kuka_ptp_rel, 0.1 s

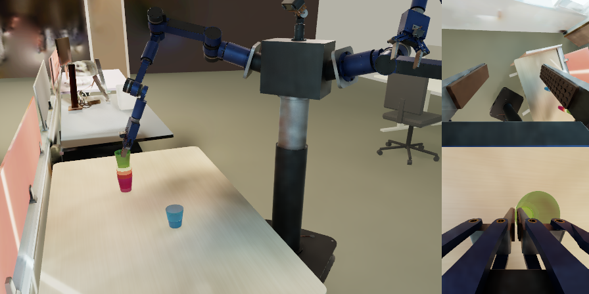R joints -35 7 -93 75 47 72, 427 -683 215, 19 -32 -93, -64 -76 13, 3. L joints -80 -20 -120 73 -129 104, 287 481 712, 57 -2 -82, 47 -81 34, 75. Torso joints 234. Base. Head -47 46. Camera 1716 608 893, -81 -47 -34, -50 87 0

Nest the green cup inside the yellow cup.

R: PTP_REL {A1 -0.53, A2 0.77, A3 0.58, A4 -0.40, A5 -0.45, A6 0.43}
R: GRIP(0.0)
